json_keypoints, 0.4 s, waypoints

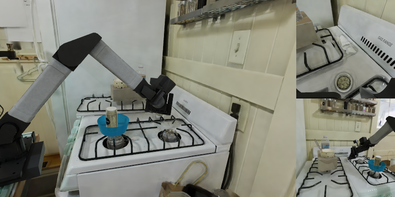R 557 61 60, 59 68 -44, 75 -66 -1, 69. Camera 175 -539 367, 44 84 -31, 89 -45 4
{"arm": {"points": [486.5, -20.5, 113.7, 523.5, 90.1, 60.9, 590.4, 31.3, 59.7]}}

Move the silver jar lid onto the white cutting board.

{"arm": {"points": [502.1, -1.5, 91.9, 541.2, 108.6, 39.5, 607.4, 48.8, 39.2]}}
